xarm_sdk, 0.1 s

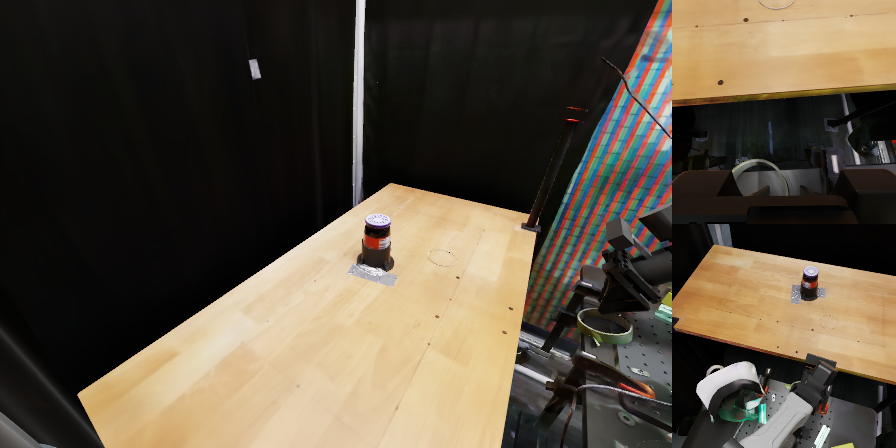R 189 -38 31, 59 1 -81, 0 -100 -1, 34. Camera 358 652 474, 56 -66 -49, -77 -64 -1
arm.set_servo_cartesian([188.7, -37.6, 30.8, -179.2, -36.0, -0.4])
arm.set_gripper_position(389)

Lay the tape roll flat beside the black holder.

arm.set_servo_cartesian([195.2, -40.5, 16.8, -180.4, -37.3, -0.2])
